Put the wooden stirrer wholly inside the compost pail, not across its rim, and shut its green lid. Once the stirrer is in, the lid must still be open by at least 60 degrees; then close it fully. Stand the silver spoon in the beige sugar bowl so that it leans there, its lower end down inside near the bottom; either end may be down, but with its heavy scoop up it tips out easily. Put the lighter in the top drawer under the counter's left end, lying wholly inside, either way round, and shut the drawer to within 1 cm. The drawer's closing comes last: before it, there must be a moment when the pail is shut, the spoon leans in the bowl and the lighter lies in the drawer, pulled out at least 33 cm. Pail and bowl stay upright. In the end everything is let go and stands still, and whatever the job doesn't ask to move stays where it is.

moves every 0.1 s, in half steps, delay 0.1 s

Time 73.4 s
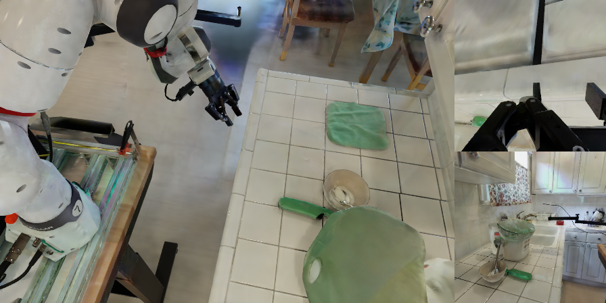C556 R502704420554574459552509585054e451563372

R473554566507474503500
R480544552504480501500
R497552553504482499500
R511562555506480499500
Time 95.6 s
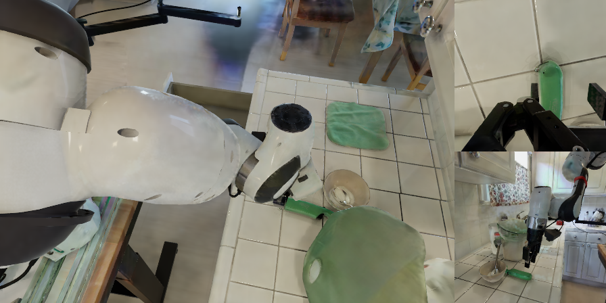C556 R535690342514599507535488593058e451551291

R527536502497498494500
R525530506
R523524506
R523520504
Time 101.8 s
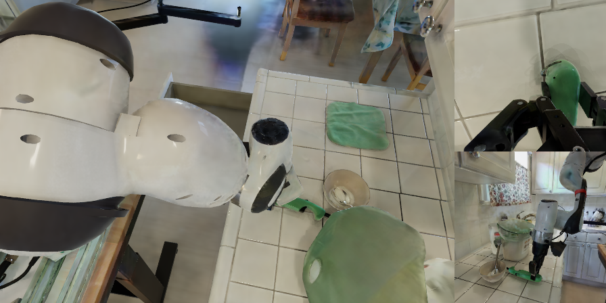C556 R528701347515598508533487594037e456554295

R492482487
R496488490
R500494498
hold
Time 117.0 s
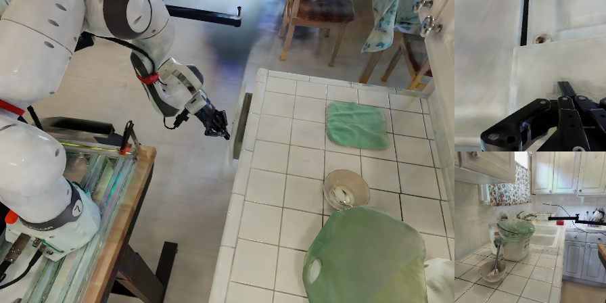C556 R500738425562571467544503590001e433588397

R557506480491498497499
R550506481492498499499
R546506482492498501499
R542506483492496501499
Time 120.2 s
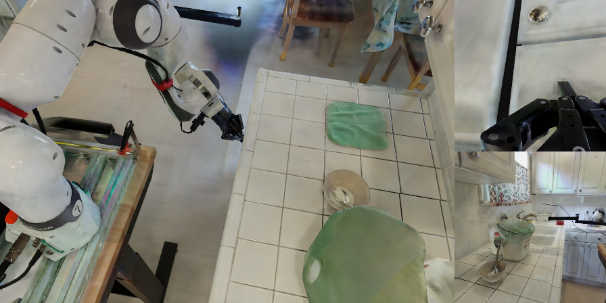C556 R513738422562570465544506590004e436591396

R404428531500498500540
R400436521500498502540
R410450507500498502540
R422462497500500502540
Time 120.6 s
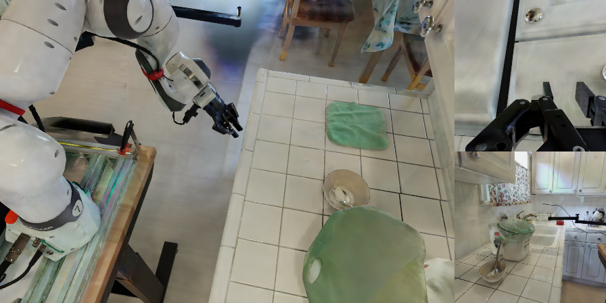C556 R504730428563569465542507590047e433585396

R434470493500502502540
R440474492502502500536
R442474496502502500526e462464504
R443474498502502500517
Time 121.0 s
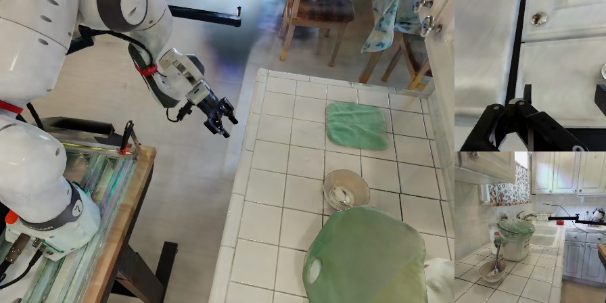C556 R501728427563569465543507590081e431582396

R443474500502502500508
R449474500
R457476497
R463478496
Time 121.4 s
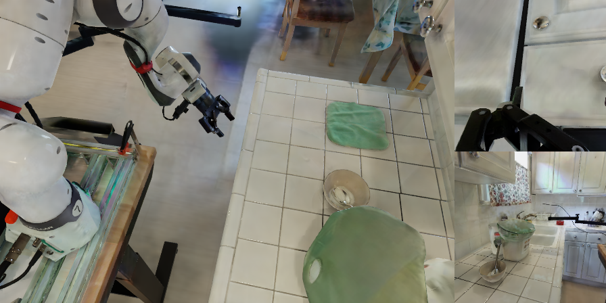C556 R498727428562570464543508590088e429581397

R464480494
R466482494
R467482495
R467482495
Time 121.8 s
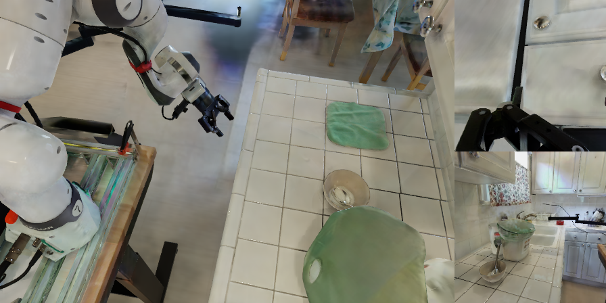C556 R497727428562570464543508590088e428579397

R469484497
R477488496
R489494494
R499500494
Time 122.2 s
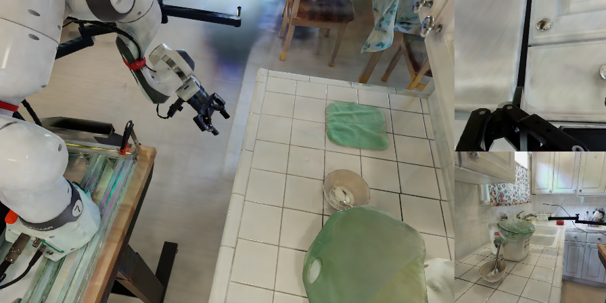C556 R493725428563569465543507590088e426578397

R506504497
R506506501
R503506504
R501508506
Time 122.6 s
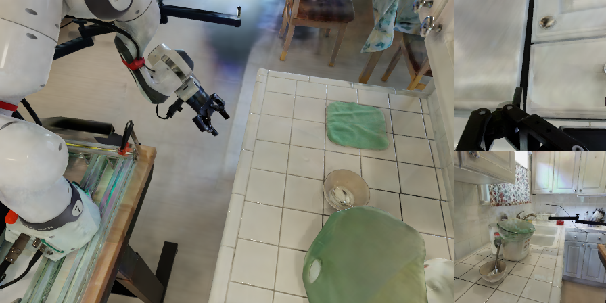C556 R494724427563569464544507590088e425577397

R501508506
R501508506
R501508506
R501508506
R501506504
R501506504
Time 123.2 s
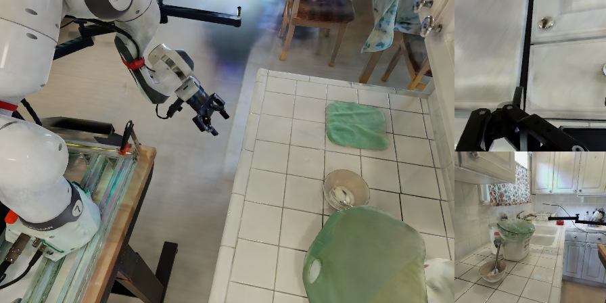C556 R493724427563569464544507590088e426577397

R503506504
R501506504
R501504504
R501504504
hold
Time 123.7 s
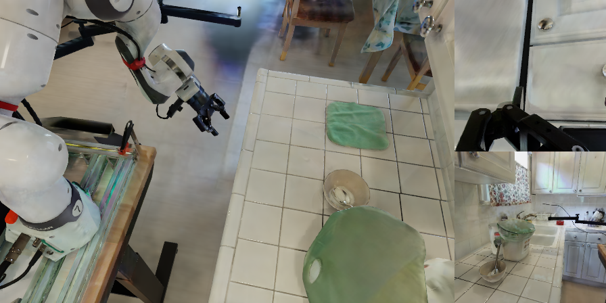C556 R493725427562570465544506590088e426577397

hold
hold
hold
hold
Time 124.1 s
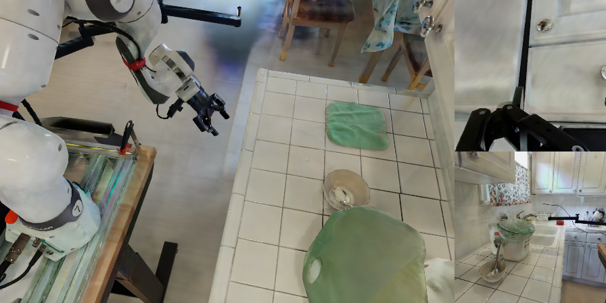C556 R494725428562570465544506590088e426578397

hold
hold
hold
hold
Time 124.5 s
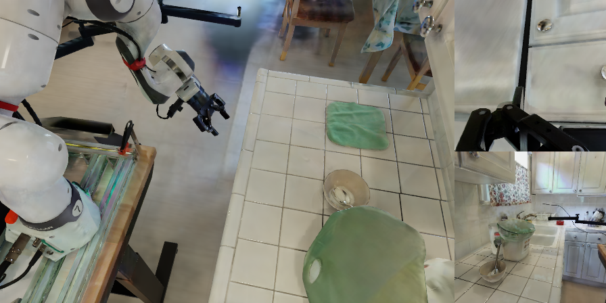C556 R494725428562570465544506590088e426578397

hold
hold
hold
hold
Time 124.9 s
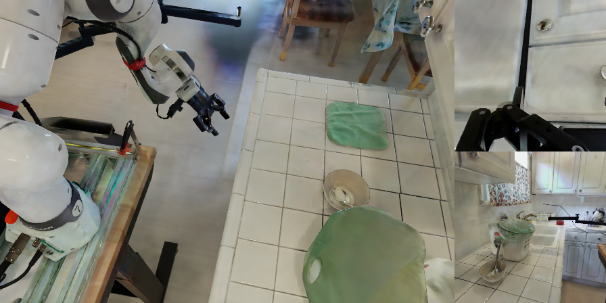C556 R494725428562570465543507590088e426578397

hold
hold
hold
hold
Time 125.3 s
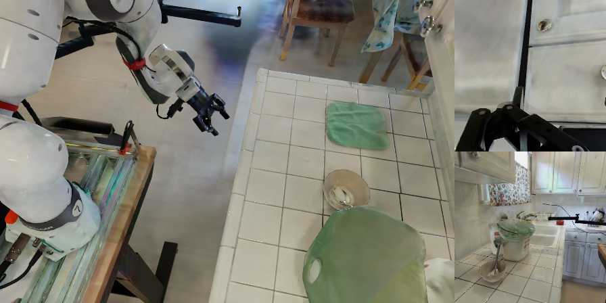C556 R494725428562570465543507590088e426578397

done
